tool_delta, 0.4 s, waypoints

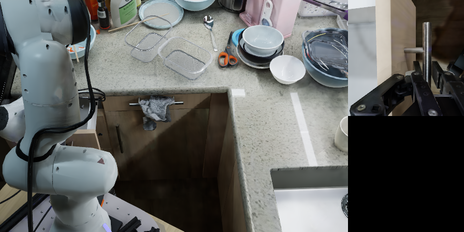R -387 1215 754, 27 92 29, 4 29 -96, 21. Camera 1137, 0 81 59, 100 0 0

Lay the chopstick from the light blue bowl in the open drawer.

R525472435493509524501
